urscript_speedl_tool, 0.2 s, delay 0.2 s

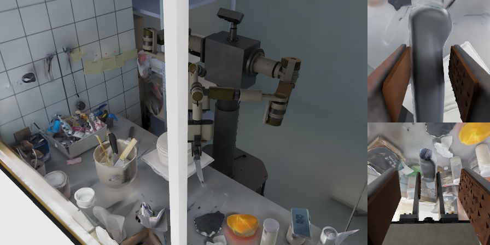R 57 966 1375, 2 72 -69, 100 0 3, 47. L 61 1028 1251, 0 100 -7, -100 0 -3, 30. Camera 1366, 0 56 83, 100 0 0

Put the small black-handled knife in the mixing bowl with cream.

speedl(in_tool([0.000, 0.000, 0.000, 0.00, 0.00, 0.00]), a=5) # right
rq_move(111) # right
speedl(in_tool([-0.041, -0.003, -0.041, 0.01, -0.01, 0.01]), a=5) # left
rq_move(255) # left
